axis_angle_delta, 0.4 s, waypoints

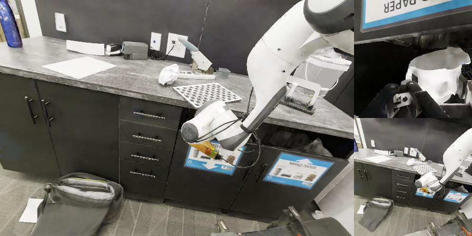R 665 -66 -113, 60 -71 -37, 76 65 -2, 52. Camera 28 361 347, 81 -25 -53, -19 -97 17

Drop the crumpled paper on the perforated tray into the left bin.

position: 5.8 -1.7 -1.3; rotation: -0.49 -0.36 0.79 7.4; gripper: 1.2
